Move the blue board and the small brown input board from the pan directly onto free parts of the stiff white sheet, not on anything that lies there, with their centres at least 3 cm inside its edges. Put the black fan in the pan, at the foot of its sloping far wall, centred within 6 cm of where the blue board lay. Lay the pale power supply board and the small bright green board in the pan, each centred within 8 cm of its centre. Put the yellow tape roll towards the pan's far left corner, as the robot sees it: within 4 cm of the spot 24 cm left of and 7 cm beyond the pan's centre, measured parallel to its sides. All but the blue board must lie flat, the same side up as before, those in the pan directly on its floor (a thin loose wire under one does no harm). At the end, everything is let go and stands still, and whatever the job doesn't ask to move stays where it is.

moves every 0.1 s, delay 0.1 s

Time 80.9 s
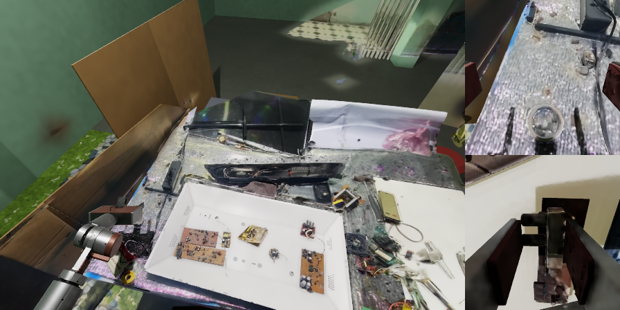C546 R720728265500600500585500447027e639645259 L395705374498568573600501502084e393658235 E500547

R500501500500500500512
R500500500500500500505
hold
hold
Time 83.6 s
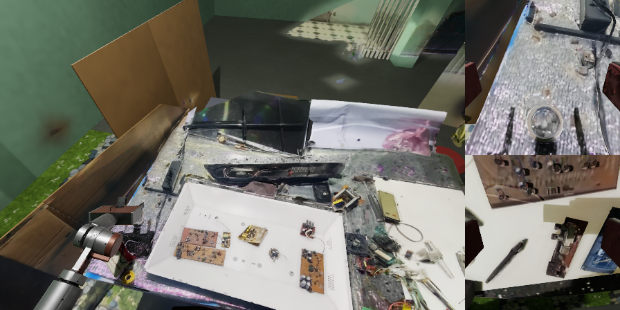C546 R716713274500600499593499464084e636646262 L395705374498568573600501502084e393658235 E500547

R462499564499467499500e479506506
R452500569500465500500e477506506
R443501569500463500500e476506506
R434501567499461500500e475506505
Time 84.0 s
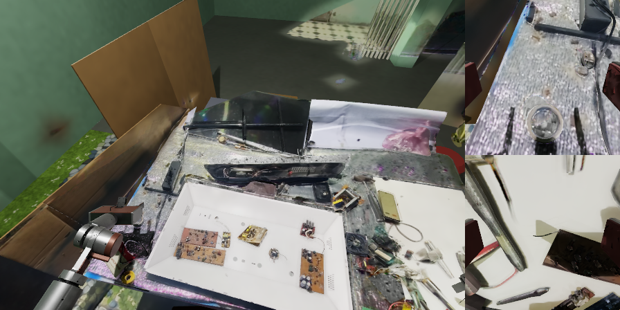C546 R700712302502600499599498513084e627648264 L395705374498568573600501502084e393658235 E500547

R427501562499461501500e476505504
R424501555500461501500e477505503
R422501547500463501500e477505502
R423501538500466501500e479504501
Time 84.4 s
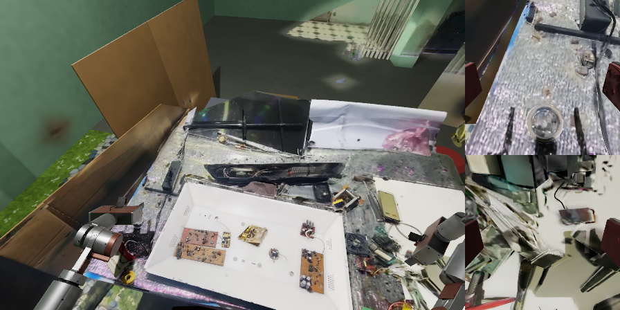C546 R664713330502600499569499572084e615651266 L395705374498568573600501502084e393658235 E500547

R428501529500468501500e482503500
R436501521499472500500e485503500
R447500514499478500500e488502500
R462500509500484501500e491501500
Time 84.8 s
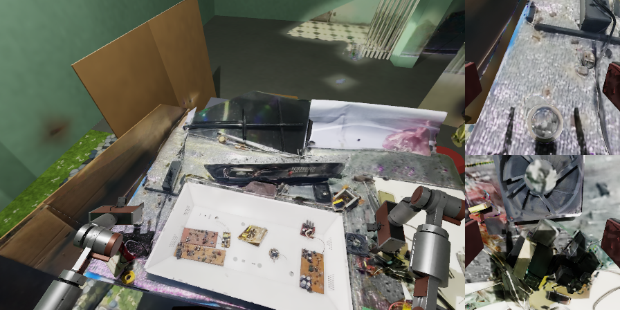C546 R634713341501600499530501595084e608652266 L395705374498568573600501502084e393658235 E500547

R478500505500491501500e495501500
R492500502e498500500
hold
hold
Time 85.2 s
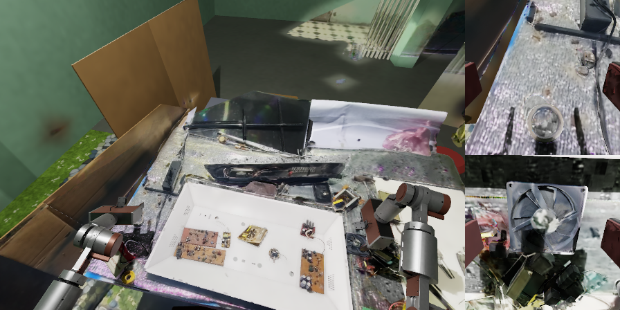C546 R626713343500600499519501598084e606652266 L395705374498568573600501502084e393658235 E500547

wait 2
R502509499503502499500e497503489
R507523497509506497500e492508471
R508524494510506497500e492509467
R503513494504503499500e496504483
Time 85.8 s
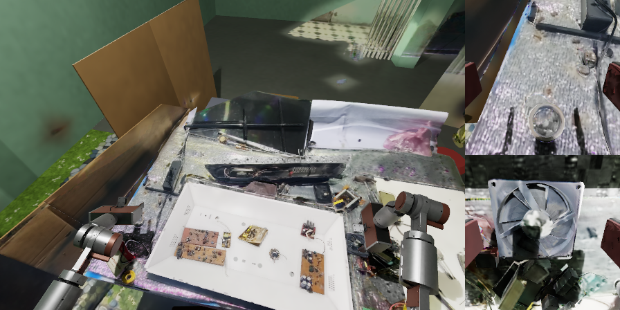C546 R628718343503600508523492597084e604654261 L395705374498568573600501502084e393658236 E500547

R500503498
hold
hold
hold
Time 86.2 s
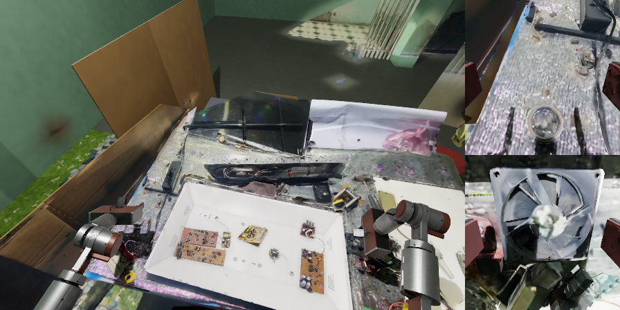C546 R628721342504599509524490597084e604655256 L395705374498568573600501502084e393658235 E500547

R501504501
R501507501
R501507501
R501505501
R500505500
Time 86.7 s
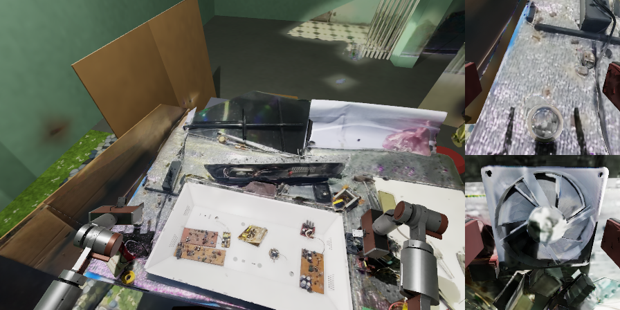C546 R628723342504599510524490596084e604655256 L395705374498568573600501502084e393658235 E500547

R500505500
R500505500
R500505500
R501503502
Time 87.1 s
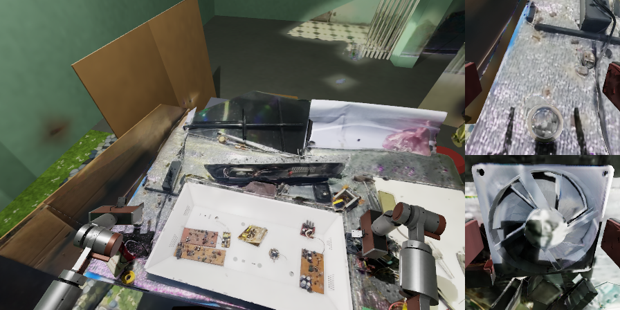C546 R629725343504599510524490596084e604655257 L395705374498568573600501502084e393658235 E500547

R501501503
R501500502
R501500502
R501500503
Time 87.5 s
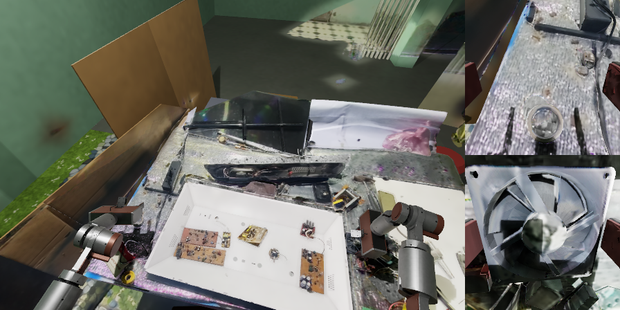C546 R628726343504599510524490596084e604655257 L395705374498568573600501502084e393658235 E500547

R501500503
hold
R500501501499501501500
R500502501497501501500
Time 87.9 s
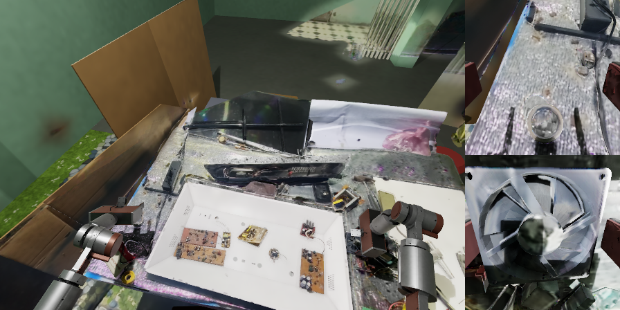C546 R628726344503600509525490596084e604655259 L395705374498568573600501502084e393658235 E500547

R501502501497500501500
R501502501497500501500
hold
R500501501498500500500
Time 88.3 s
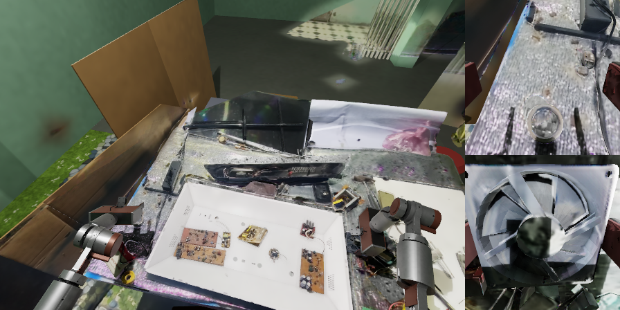C546 R629727344502600505525495597084e605654262 L395705374498568573600501502084e393658235 E500547

R500502501497500501500
R500502501497500501500
R501502501497500501500
hold
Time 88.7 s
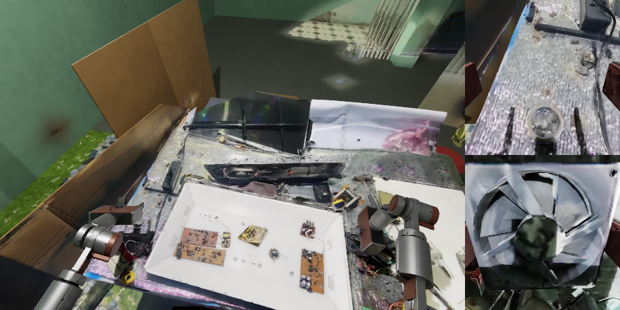C546 R629728345501600501526499597084e606653265 L395705374498568573600501502084e393658235 E500547

R500500501499500500460
R500500500499500500460
R500500500500500500460
R500500500500500500460
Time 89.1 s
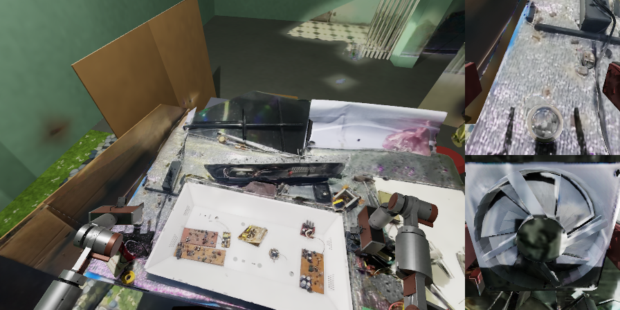C546 R629728345500600499526501597081e606652267 L395705374498568573600501502084e393658235 E500547

R500500500500500500460
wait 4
R498497501
R497494502
R498490501
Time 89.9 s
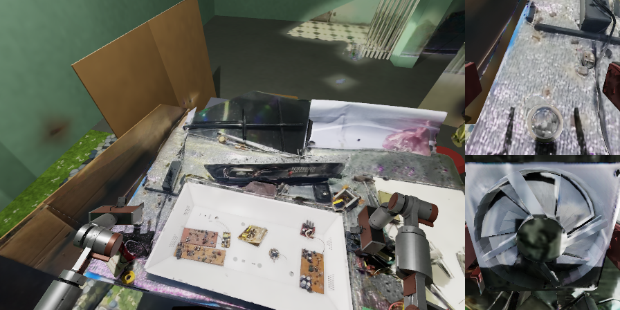C546 R629728345500600499526501597081e606652267 L395705374498568573600501502084e393658235 E500547

R500487500
R500486500
R500487500
R500487500
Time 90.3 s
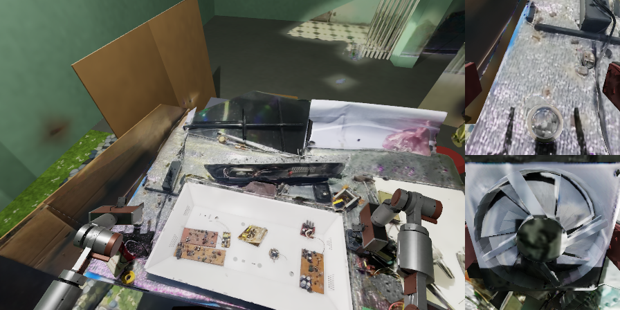C546 R629723345500600499526501597081e606652267 L395705374498568573600501502084e393658235 E500547

R500489500
R500489500
R500487500
R500486500
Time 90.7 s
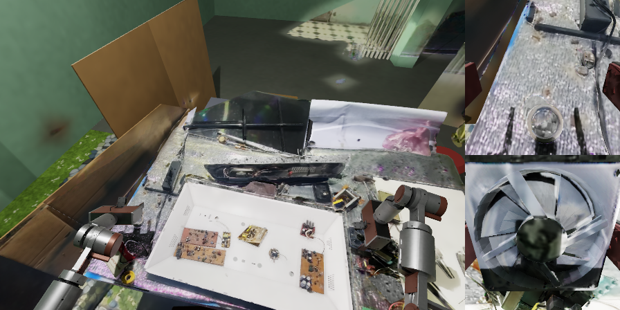C546 R628717345500600499526501597081e606652268 L395705374498568573600501502084e393658235 E500547

R500486500
R500486500
R500489500
R500495501
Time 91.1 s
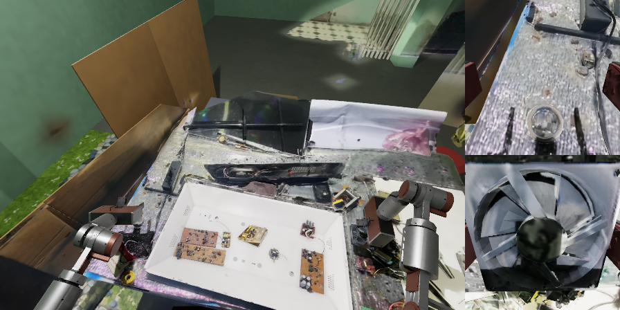C546 R628711345500600499526501596081e606652269 L395705374498568573600501502084e393658235 E500547

hold
hold
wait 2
R495500502e499500500
R478500510501499501490e496500503
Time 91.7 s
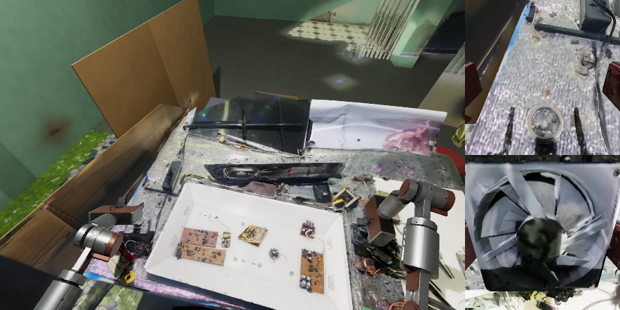C546 R628710345500600499526501597081e606651269 L395705374498568573600501502084e393658236 E500547

R456500518501498501490e492499507
R438500523501498502490e489498510
R426499523501497502490e486497512
R418500518501497501490e485496513
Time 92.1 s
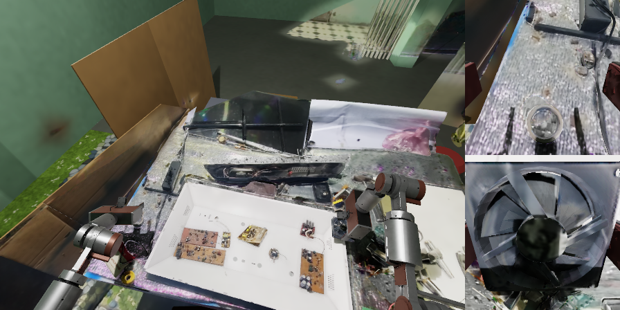C546 R611710351499600500525500597081e603651272 L395705374498568573600501502084e393658236 E500547

R416501512501497501490e485496513
R421502505e486495514
R428502499499498499490e487494515
R439503495499499498490e489494515
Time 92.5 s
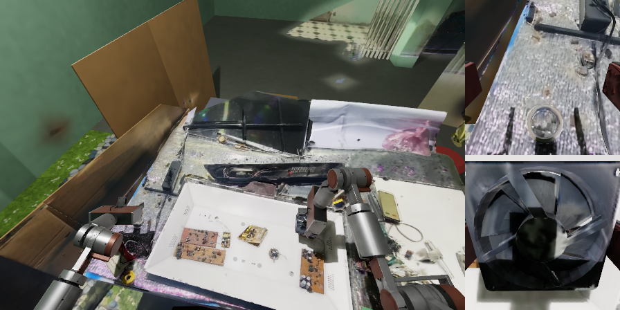C546 R572711355497600501522500597081e597649277 L395705374498568573600501502084e393658235 E500547

R453504494499499498490e491495512
R468504494499499498490e493496509
R482502496e496498505
R494501498e499499502
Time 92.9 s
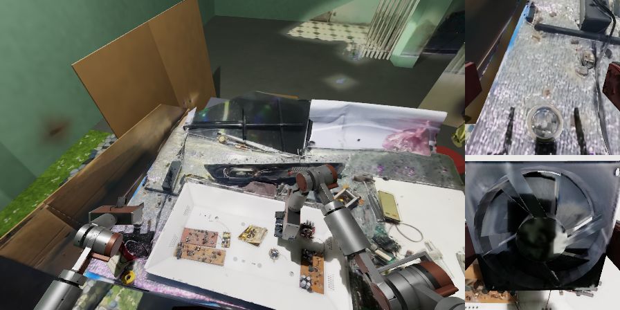C546 R555712353500600499522501598081e593647282 L395705374498568573600501502084e393658236 E500547

hold
hold
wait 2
R500506500
R501512500
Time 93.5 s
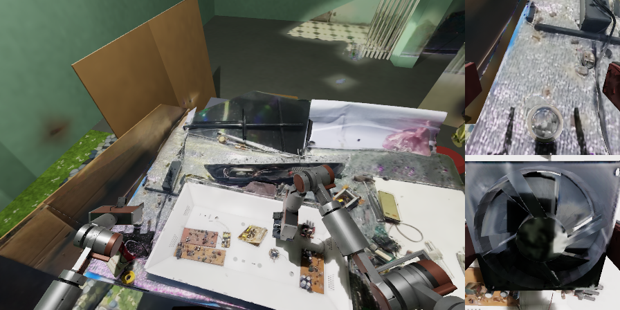C546 R553713352500600499521501598081e593647282 L395705374498568573600501502084e393658236 E500547

R502513499
R502513499
R501514499
R502514499
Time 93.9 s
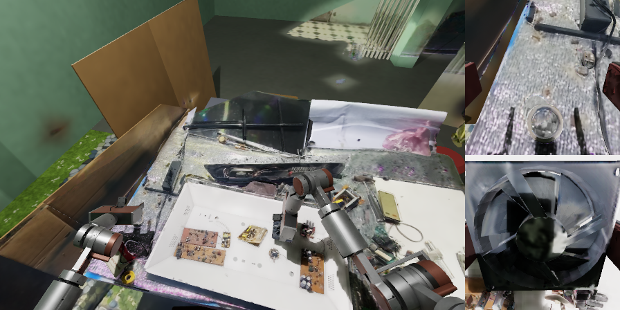C546 R553718353500600500522500598081e593648281 L395705374498568573600501502084e393658236 E500547

R502514499
R501513500
R501509500
R500505499
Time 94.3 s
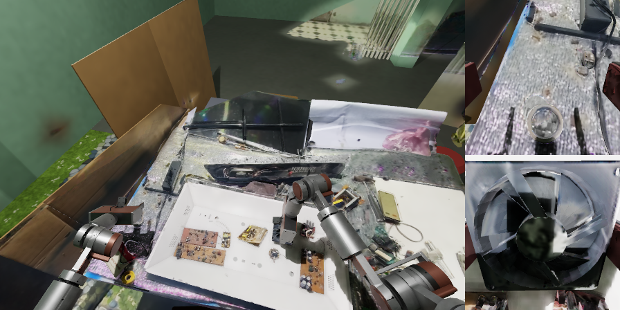C546 R554723353500600500522500598081e593648281 L395705374498568573600501502084e393658236 E500547

R500505499
R500505500
R500503500500500500514
hold
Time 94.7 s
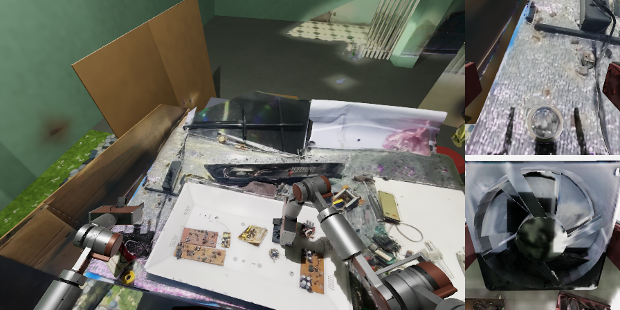C546 R554726353500600500522500598082e593648280 L395705374498568573600501502084e393658236 E500547

hold
hold
hold
hold
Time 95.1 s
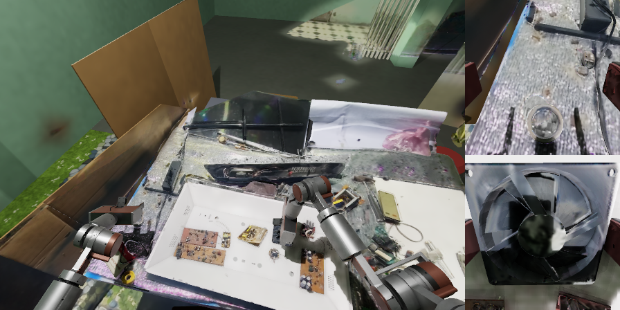C546 R554726353500600500522500598086e593648280 L395705374498568573600501502084e393658236 E500547

hold
R500494500
R500487500
R500486500
R500486500
R500488500
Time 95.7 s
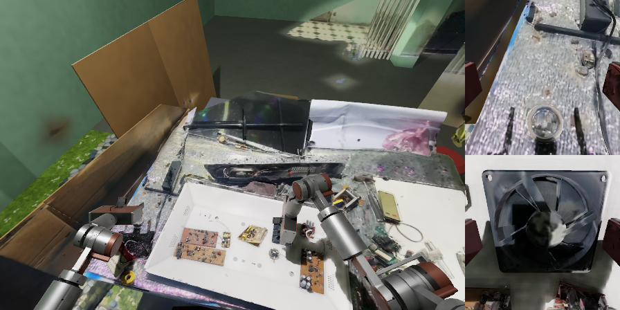C546 R554722352500600500521500598085e593648280 L395705374498568573600501502084e393658236 E500547

R500489501500500500475
R500487501500500500475
R500486500500500500491
R500486500
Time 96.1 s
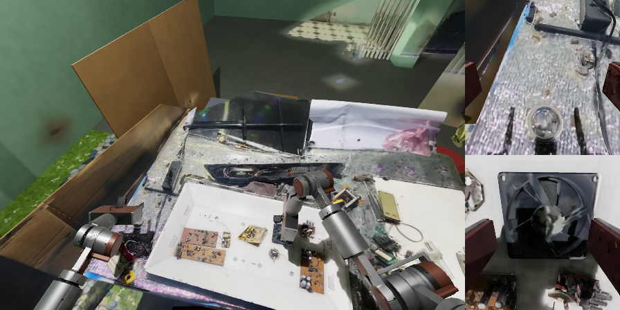C546 R554717351500600499521501598063e593648281 L395705374498568573600501502084e393658236 E500547

R501489500
R500495500
hold
hold
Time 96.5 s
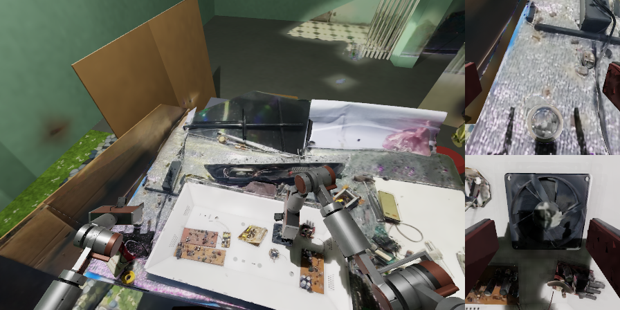C546 R554713351500600499521501598061e594648281 L395705374498568573600501502084e393658236 E500547

hold
R499500498e498501497
R494498493501499503500e495505489
R491497487501497507500e492509478
R491496481502496509500e488512468
R497496476503497510500e485513458
